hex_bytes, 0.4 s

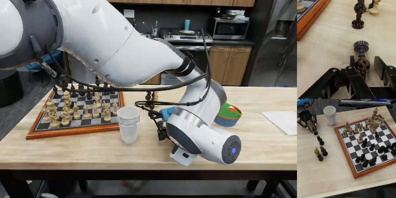R 79 462 578, -36 47 81, 91 0 40, 37. Camera 481, 1 49 87, 100 -3 0

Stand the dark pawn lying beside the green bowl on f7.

7FD7F980A80780880EFEA
